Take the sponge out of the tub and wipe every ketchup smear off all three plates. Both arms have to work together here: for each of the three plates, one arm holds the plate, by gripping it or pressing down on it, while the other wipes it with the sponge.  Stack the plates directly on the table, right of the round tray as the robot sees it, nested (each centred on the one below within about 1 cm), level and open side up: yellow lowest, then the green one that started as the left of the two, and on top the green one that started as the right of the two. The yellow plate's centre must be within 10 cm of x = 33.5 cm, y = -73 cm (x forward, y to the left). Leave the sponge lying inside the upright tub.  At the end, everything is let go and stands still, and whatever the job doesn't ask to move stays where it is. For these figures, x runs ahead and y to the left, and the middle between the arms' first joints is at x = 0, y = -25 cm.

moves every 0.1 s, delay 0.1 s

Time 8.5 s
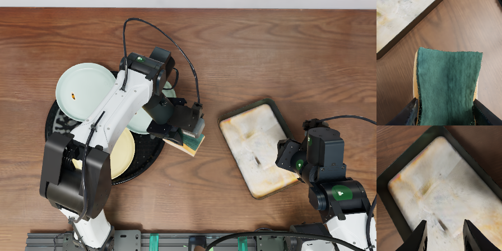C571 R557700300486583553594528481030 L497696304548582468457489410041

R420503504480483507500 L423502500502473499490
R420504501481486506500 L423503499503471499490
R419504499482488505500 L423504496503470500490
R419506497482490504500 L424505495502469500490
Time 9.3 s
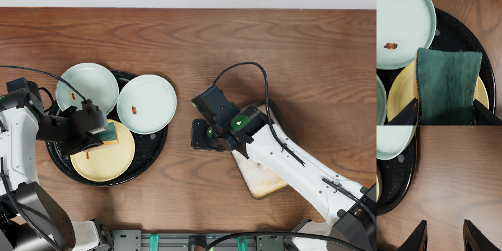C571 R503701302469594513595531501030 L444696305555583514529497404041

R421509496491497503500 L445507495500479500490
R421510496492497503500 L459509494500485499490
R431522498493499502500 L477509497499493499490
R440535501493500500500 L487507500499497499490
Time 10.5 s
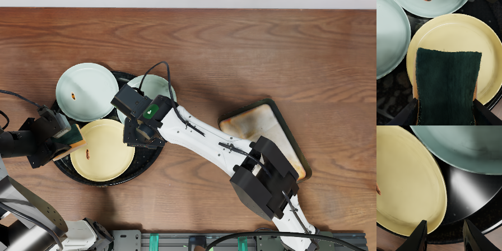C571 R468714304468595501595532501030 L429698303551582525547497412041

R498507496
R498507496
R499504497
R500502498
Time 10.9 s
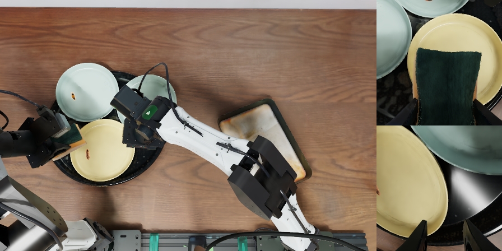C571 R467715303468595500595532501030 L428698303551583525547497412041

hold
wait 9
R496510499500501501500 L508506503503502502490
R490519499501501502500 L517511506505504504490
R492529494499500500500 L533524497502508502490
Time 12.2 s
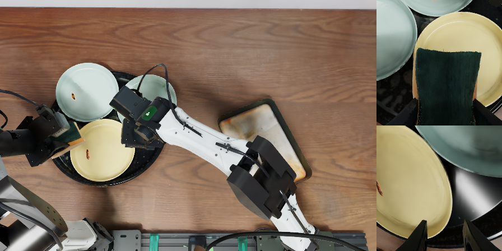C571 R465717305465593502593535502030 L427700306547583529547504412041

R497535490497500497500 L548532489498511499490
R501531491497500496486 L538535486495508496490
R501525494498500497486 L524534485492504495490
R501514496499500498493 L513522488493501496490
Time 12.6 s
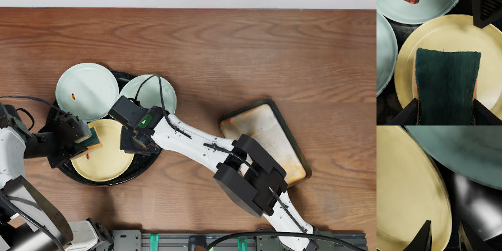C571 R464727302467594499594533501017 L437709304550583524538504408041

R501507497 L512515490494501496490
R501503498 L511507492496501498490
R501502498 L510506493496501498490
R501502498 L510506492496501498490
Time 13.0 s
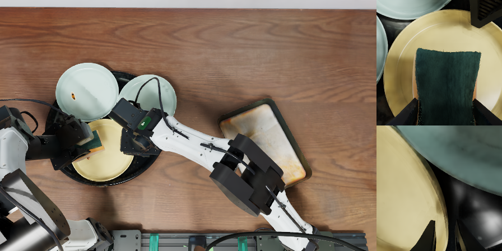C571 R464728302467595499595533501017 L437711304551583522538501407041

R501502499 L510506492496501498490
L508505493497500498490
L504503496
L502501498
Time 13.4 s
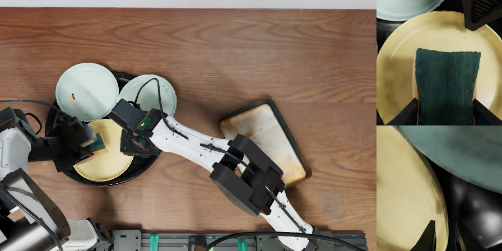C571 R464728301468595499595532501017 L439713302553583519538498407041

hold
hold
hold
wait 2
R500500500499500500483 L498511505503500502490
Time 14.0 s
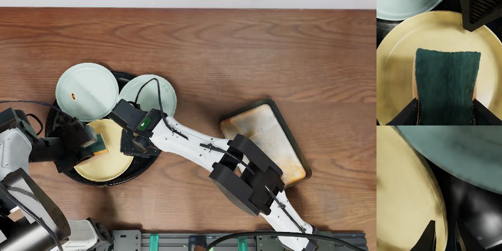C571 R464729301468595499595532501017 L440713302553583519538497407041

R500500500499500500483 L496523511505500503490
L502531504
L508536495497500498490
L511531489494501496490
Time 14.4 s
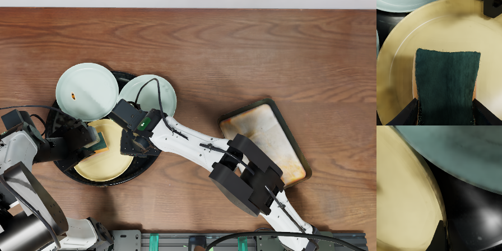C571 R464729301468595498595532501002 L439722304550584523537504407040

L509527489494501496490
L494514503498500499490
L481505516501498501490
L482502521501500501490
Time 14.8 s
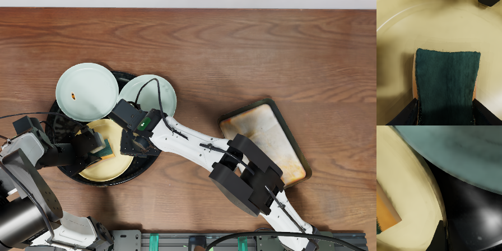C571 R464729301468595498595532501002 L441727303553582520537499407040

L486502521501502503490
L490504502500500503490
L492504487499498502490
L498505480498499502490
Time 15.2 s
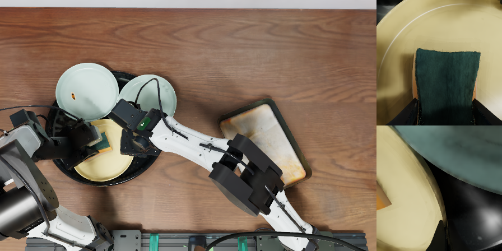C571 R464729301468595498595532500002 L439727307554582522537500407040

L504504475497500502490
L495504491498500503490
L484503507500500504490
L485503515500501504490
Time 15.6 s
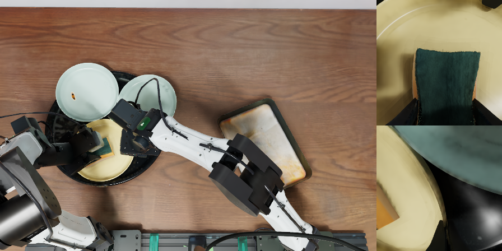C571 R464729301468595498595532500002 L440727303554581521538499407040

L488503519500502504490
L494503501497501502490
L497504483495498500490
L505495475493500499490
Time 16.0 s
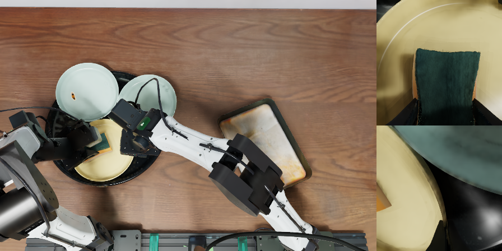C571 R464729301468595498595532500002 L439727306554582522537500407040

L513485469491502498490
L494465493499501504490
L471447522510499510490
L462432533510499508490
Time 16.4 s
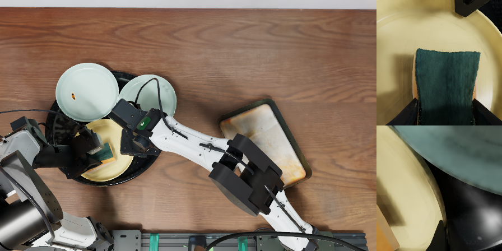C571 R464729301468595498595532501002 L441719300555582514537492407040

L464424527505500503490
L462440538503502501490
L456459556504503502490
L451479567504503502490
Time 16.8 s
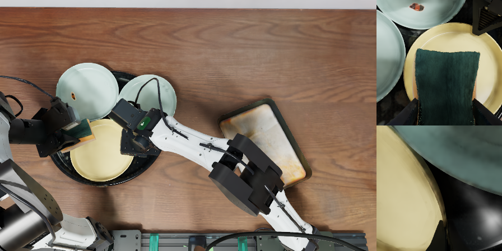C571 R464729301468595498595532501002 L429698313554582516536494407040

L453485566504503502490
L459492556505502502490
L467498544504502502490
L481500524503501501490
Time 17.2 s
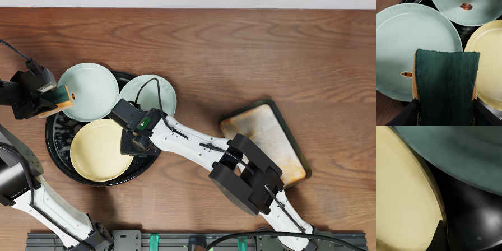C571 R464729301468595498595532501002 L416696333554582517535496406040

L489500512503501501490
L494497505
L494496504
L495497504
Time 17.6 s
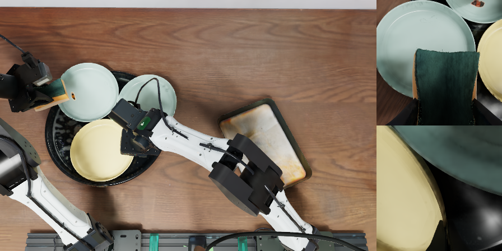C571 R464729301468595498595532501002 L415696335554583517535497406040

L495497503
L496498502
L498499501
hold
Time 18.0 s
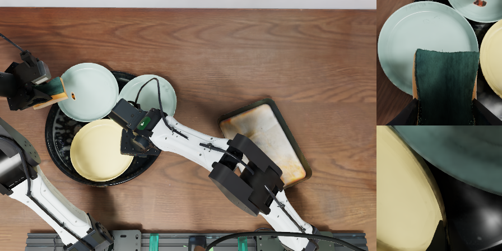C571 R464729301468595498595532501002 L414696336553583518534499406040

hold
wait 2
R495483502502500503498
R490466504504500505498
R496450504503500504498
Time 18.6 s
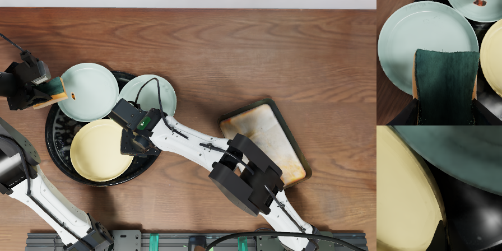C571 R464728301469595497595531501002 L414696336553583518533499406040

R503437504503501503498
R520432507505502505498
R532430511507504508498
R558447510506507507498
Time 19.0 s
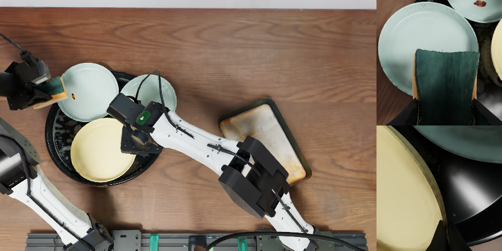C571 R469714301469595498595531500001 L414696336554583518533499406040

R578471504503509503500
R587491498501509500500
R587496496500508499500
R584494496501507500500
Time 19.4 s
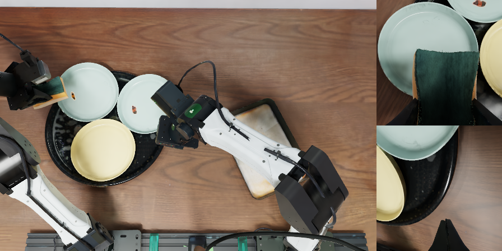C571 R497710302469595501595531489000 L414696336554583518533499406040

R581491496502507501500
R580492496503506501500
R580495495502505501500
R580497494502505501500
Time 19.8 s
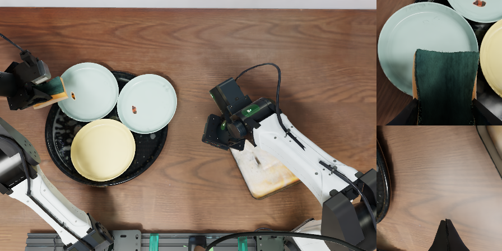C571 R525708303470595505593530478000 L414696336554583518533499406040

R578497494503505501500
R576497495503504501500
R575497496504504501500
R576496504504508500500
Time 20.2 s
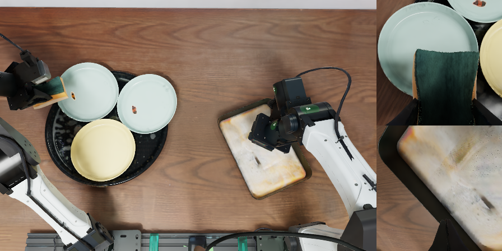C571 R553708304471595509589530466000 L414696336554583518533499406040

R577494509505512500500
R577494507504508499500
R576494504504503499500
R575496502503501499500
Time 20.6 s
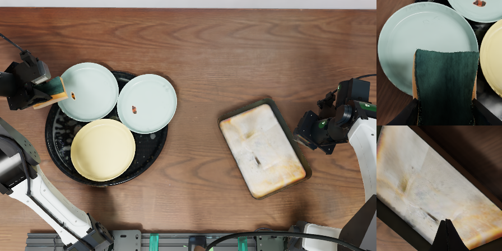C571 R581707306473595514582530451000 L414696336554583518533499406040

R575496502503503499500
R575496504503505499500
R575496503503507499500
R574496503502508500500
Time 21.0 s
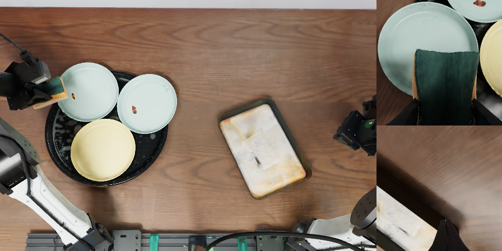C571 R607707306474595516577530443000 L414696336554583518533499406040

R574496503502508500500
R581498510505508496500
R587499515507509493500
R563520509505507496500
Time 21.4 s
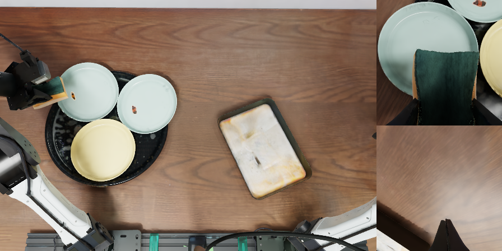C571 R636708309479595522570530436000 L414696336554583518533499406040

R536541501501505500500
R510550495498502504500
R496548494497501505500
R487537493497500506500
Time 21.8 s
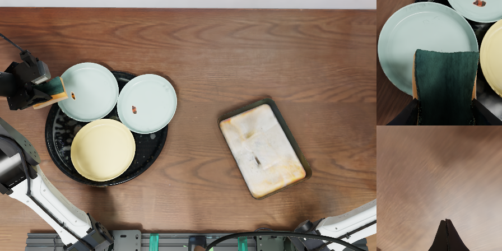C571 R646722310480595523568530433000 L414696336554583518533499406040

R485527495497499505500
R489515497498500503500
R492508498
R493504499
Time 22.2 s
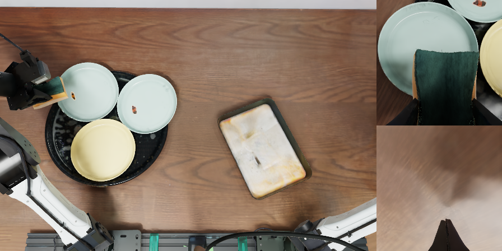C571 R644728308478595521567531432000 L414696336554583518533499406040

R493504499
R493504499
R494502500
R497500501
